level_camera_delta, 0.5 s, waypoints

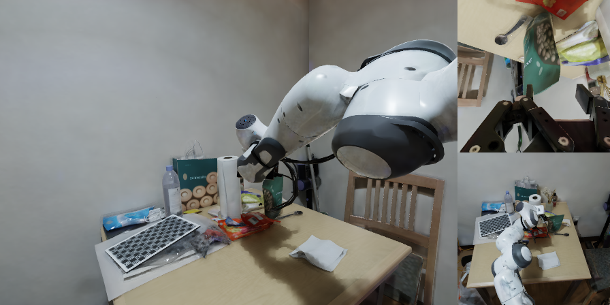R 144 251 927, 27 70 66, -93 0 38, 61. Camera 474, -1 15 99, 100 5 0

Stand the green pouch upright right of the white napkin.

R527555562500501499499
